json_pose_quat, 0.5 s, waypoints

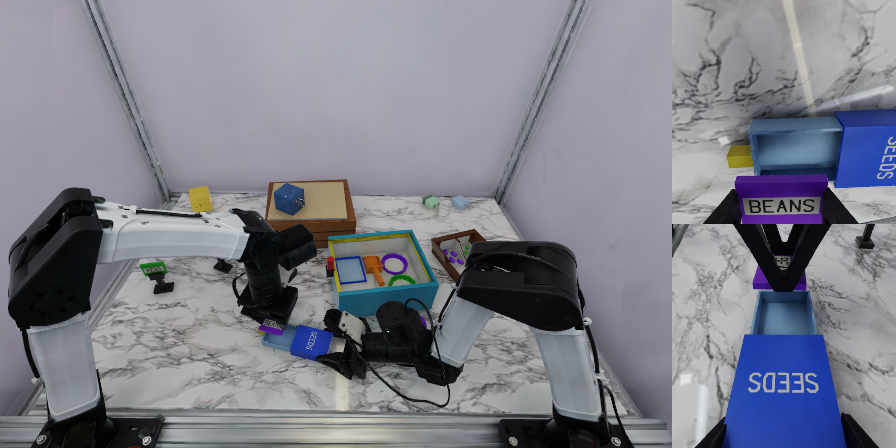R 176 13 18, 23 90 -38, 97 -25 0, 60. L 205 123 64, 0 -2 -100, -27 -96 1, 49. Camera -180 1 658, 76 -1 -64, 0 -100 1
{"right": {"position": [0.176, 0.013, 0.018], "rotation": [0.342, -0.658, -0.508, -0.439], "gripper": 0.060}, "left": {"position": [0.205, 0.123, 0.064], "rotation": [0.007, 0.990, -0.139, 0.001], "gripper": 0.049}}

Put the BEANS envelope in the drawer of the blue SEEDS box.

{"right": {"gripper": 0.048}, "left": {"position": [0.202, 0.109, 0.058], "rotation": [0.022, 0.991, -0.135, 0.009], "gripper": 0.044}}
